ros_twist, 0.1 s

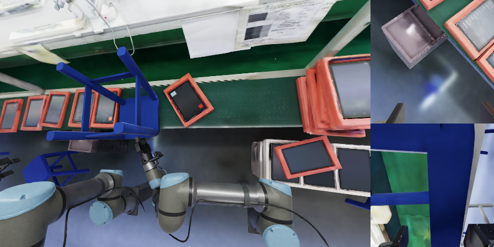R 394 325 32, 90 43 0, 0 0 -100, 76. L 216 837 336, 34 7 -94, 71 -67 20, 88. Camera 312 -187 900, 19 23 -95, 3 -97 -23

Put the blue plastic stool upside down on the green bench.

right_twist: {linear: {x: -0.034, y: -0.011, z: 0.012}, angular: {x: 0.00, y: 0.00, z: 0.00}}
right_gripper: {position: 0.074}
left_twist: {linear: {x: 0.000, y: 0.000, z: 0.000}, angular: {x: 0.00, y: 0.00, z: 0.00}}
left_gripper: {position: 0.088}
